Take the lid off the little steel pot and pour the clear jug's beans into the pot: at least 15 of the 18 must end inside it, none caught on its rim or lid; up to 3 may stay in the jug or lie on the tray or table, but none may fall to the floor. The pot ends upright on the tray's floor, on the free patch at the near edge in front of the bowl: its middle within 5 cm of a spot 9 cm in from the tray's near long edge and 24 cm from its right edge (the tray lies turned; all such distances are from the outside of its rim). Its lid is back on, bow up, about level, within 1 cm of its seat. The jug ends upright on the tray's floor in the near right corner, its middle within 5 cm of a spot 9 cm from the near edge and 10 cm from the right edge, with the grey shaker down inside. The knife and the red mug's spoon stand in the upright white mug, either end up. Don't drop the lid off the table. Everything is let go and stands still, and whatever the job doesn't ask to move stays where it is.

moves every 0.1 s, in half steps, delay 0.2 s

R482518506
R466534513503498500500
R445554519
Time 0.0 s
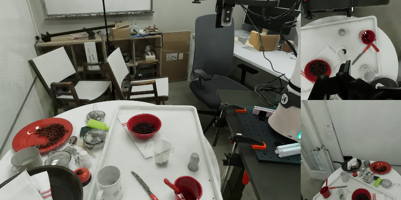C532 R541529374498597477482477404084e661457378

R434568525506496500500
R434568525504496498500
R431568528506496500500
R430568530506494500500
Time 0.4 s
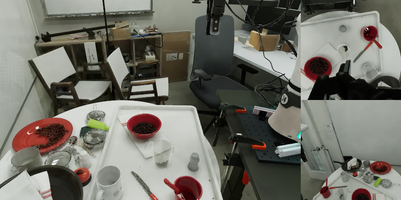C532 R535536376498598478482478404084e655453378

R427566533506494500500
R441546529506494500500
R437546531506494500500
R432548531506494500500
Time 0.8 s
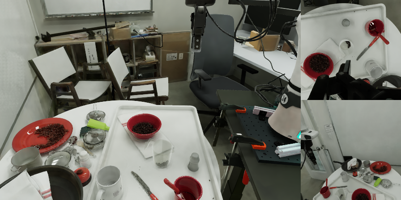C532 R527547379499598480482480404084e642448379

R425556533506494500500
R437546528506496500500
R436550529506494500500
R430554530506494500500
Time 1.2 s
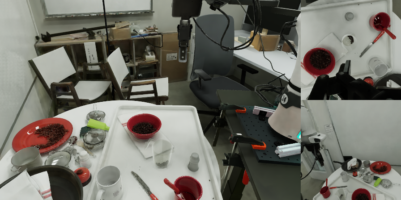C532 R520553381499598481483481403084e632446380

R425558533504494501500
R437546528504494501500
R435550527504494501500
R431554528504494501500
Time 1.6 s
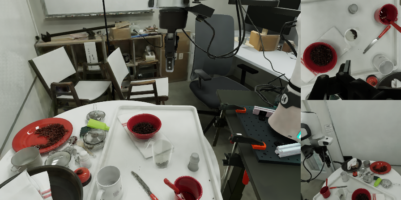C532 R511562385499599483484483403084e618445381

R424560530504494501500
R437548525504496501500
R434552525506496500500
R428554526504496501500
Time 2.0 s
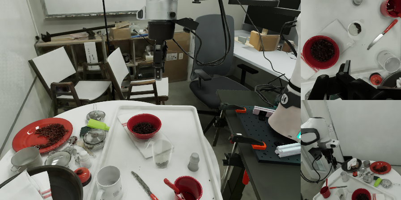C532 R503570388499599485485485402084e605446382

R423560529504494501500
R435550527504494501500
R433554527504494501500
R429556529504494501500
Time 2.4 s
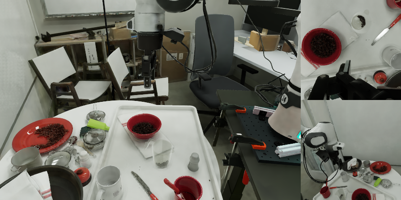C532 R495578391500599487486487402084e594449383

R422562531506494502500
R435550527504496501500
R434554528504496501500
R430556530504496501500
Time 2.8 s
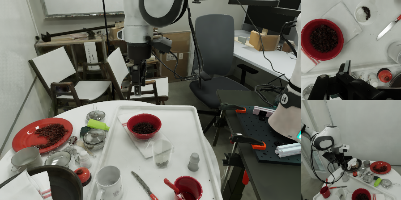C532 R487586393500599489487489402084e583454384

R422562533506494502500
R434550528506494502500
R433554530506494502500
R429556531507494501500
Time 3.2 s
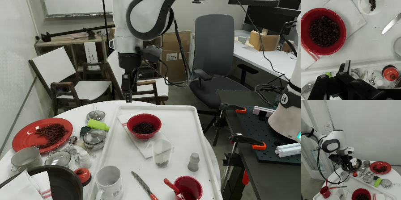C532 R479594396500600490487490401084e573460384

R422562533507494501500
R436550529506494500500
R433556530504494501500
R430558533507494501500
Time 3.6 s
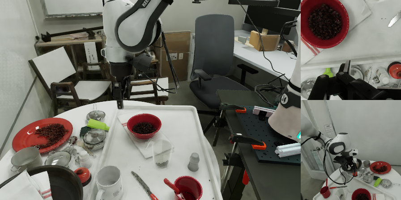C532 R471602399500600492488492401084e564467385

R423562535507494501500
R436550529507494501500
R433554530506496500500
R430558530506496500500
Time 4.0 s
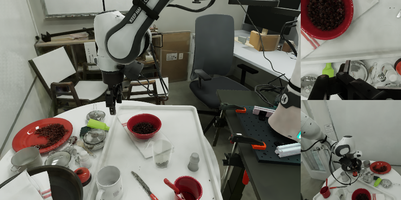C532 R463610402500600494489494401084e556476386

R425562533506496500500
R439552529506496500500
R437554531507496498500
R434558531507496498500
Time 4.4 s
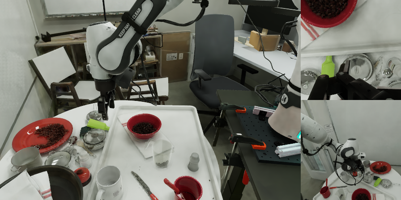C532 R454619404499600496490496401084e549486387

R430558530507496498500
R441548526505496497500
R451548524505496497500
R458544522
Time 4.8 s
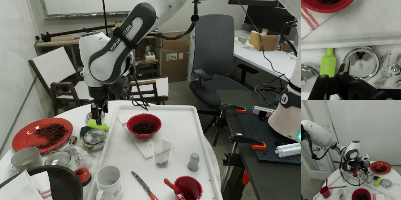C532 R446627407499600498491497400084e544496388

R462540520
R466536518
R472528518
R477524515
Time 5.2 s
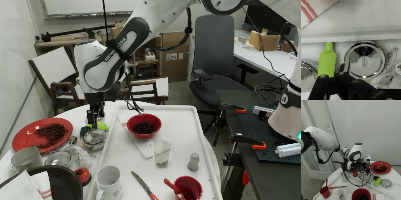C532 R441633409500600498492498400084e541506389

R484520513
R488518511
R492516509
R492516509
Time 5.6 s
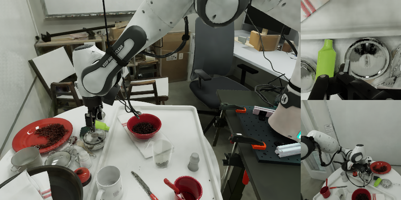C532 R439637410499600498493498400084e539512390

R495514509
R495510509
R495504509
R496500507
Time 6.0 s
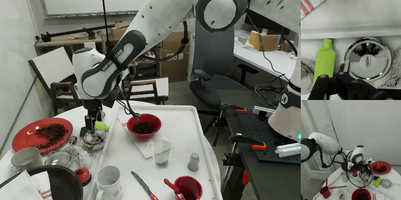C532 R438640410499600499493499400084e539515390

R498498509
R498496509
R499496507
R499498507
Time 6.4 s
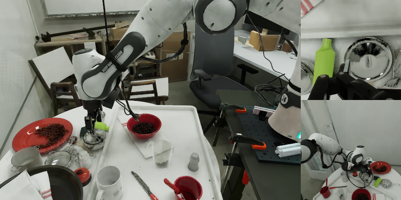C532 R438641410499600499493499400084e539516390

R499500504
hold
hold
hold
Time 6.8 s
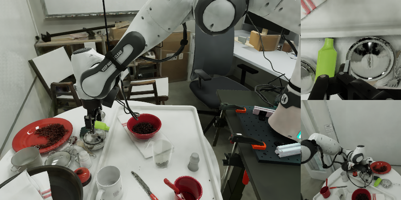C532 R438640411500600499493499400084e539516390

hold
hold
hold
R489510504502496504460
R481520507502494507460
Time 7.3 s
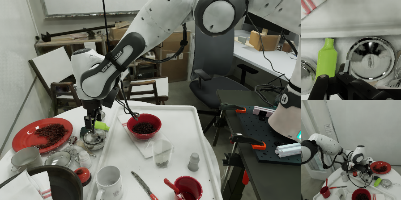C532 R437641411500600500493500400084e539517390

R474526509502492510460
R474532509501492511460
R477532509499492510466
R481530507501492508476
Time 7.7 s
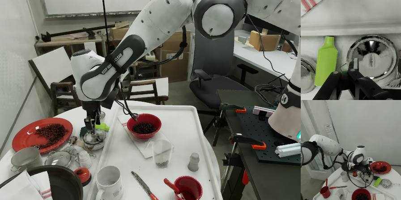C532 R436642412499600501494501400056e539519390

R482522506499492507485
R483520504499494507495
R485518503499494507500
R486520501499494507500
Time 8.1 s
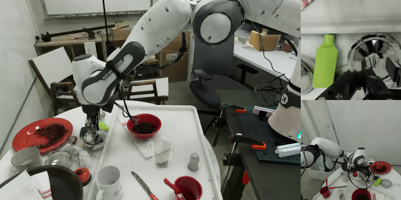C532 R435646412498600501495501400026e538523391

R487518502498494506500
R487514502498494506500
R487508502498494506500
R489504501498494506500
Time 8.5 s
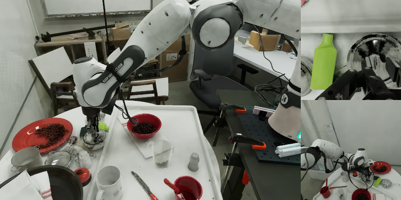C532 R435649413498600501495501400026e538526391

R492502501498496506500
R492502501498496506500
R493502499498496506500
R497502497
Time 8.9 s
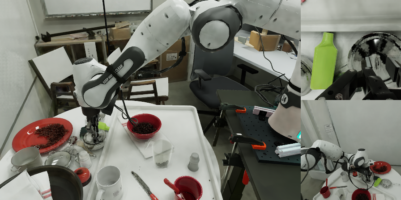C532 R434649413497600502496501400026e538527391

hold
R503502497
R504500495
R504500498
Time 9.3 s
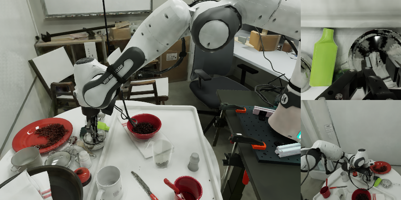C532 R433649413494600501498501400026e538527391

R504498498
R504498498
R503496500
R501496498
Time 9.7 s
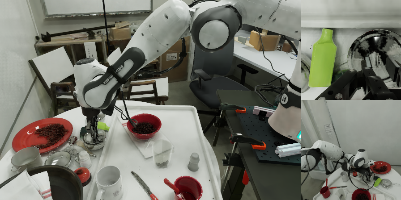C532 R433650413494600501498500400026e538527391

R501494498
R501494498
R501494498498500499474
R501496498498500499474
R503496500500500497477
R503498500500500497487
R503498500
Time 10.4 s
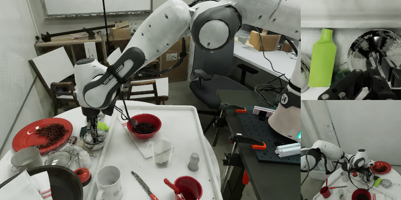C532 R433650413494600500498500400008e538527391

R504498498
hold
hold
hold
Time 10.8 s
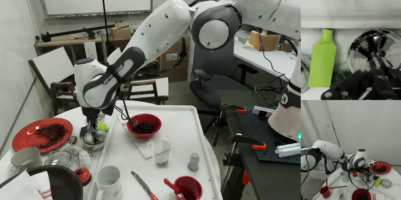C532 R433650413495600500498500400003e538527391

hold
hold
hold
R499476502
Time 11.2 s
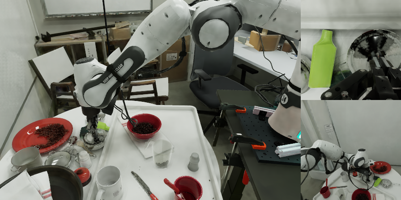C532 R434649413495600500498500400003e538526391

R499450502
R500416500
R506390500
R522374505
R535370511
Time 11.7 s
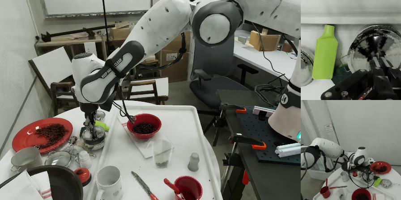C532 R432643413494600500498500400003e539522391

R566388527
R591406541
R609442548
R614468552
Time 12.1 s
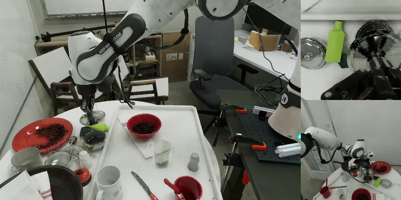C532 R433624415494600500497500400003e541507392

R610484549500502503498
R584494534
R578496532
R575494532
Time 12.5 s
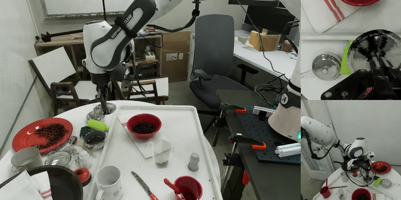C532 R448619423497600500497500400003e546492394

R580492539
R564492533
R565490537
R567490538
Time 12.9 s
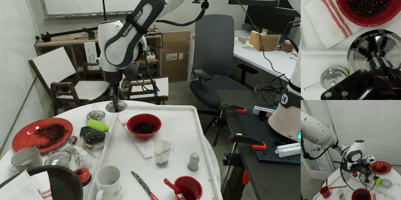C532 R459619429497600500496500400003e551486396

R573490544502500507498
R557490535502500507498
R560490538
R563488537502498507498
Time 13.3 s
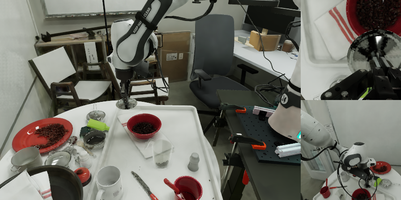C532 R470619435497600500495499400003e555481399

R570490544502498507498
R555490534503498505498
R557488538503500505498
R559488539502500507498
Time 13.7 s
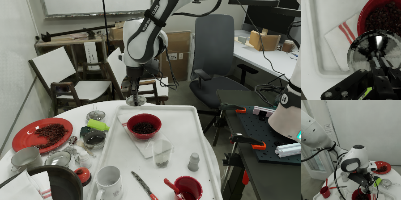C532 R480619441498600499495499400003e559477402

R566488546502498507498
R553488537502498507498
R554492538502498507498
R554494538504498508498
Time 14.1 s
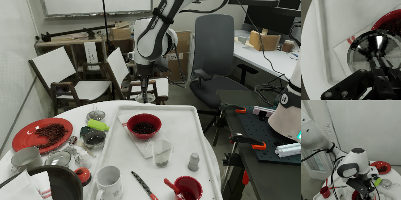C532 R491619447498600499495499400003e563473404

R562498542504498508498
R544496532505500507498
R541510532503500505498
R538526532502498507498
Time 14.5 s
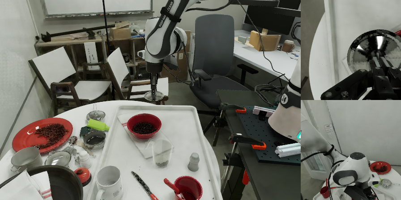C532 R502620454498600499494499400003e566471407

R528528529504498508498
R524550528504498508498
R512572526505498507498
R500564518505498507498
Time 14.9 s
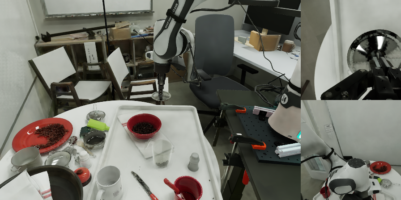C532 R510623457498600499494499400003e568471411

R488578514503498505498
R480588512503498505498
R473572514505498507498
R469582518505498507498
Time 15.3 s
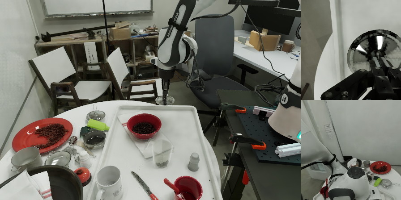C532 R515631458498600499494499400003e566475415

R468584520504498508498
R468574520504498508498
R469572518504500508498
R469566518504500508498
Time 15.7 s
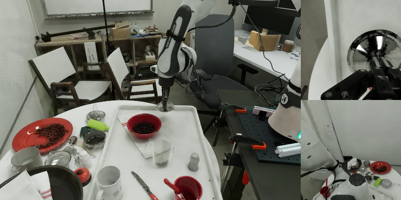C532 R515641458498600499494499400003e563482418

R469560515504500508498
R469548515504498508498
R469542515504498508498
R470536517505500507498
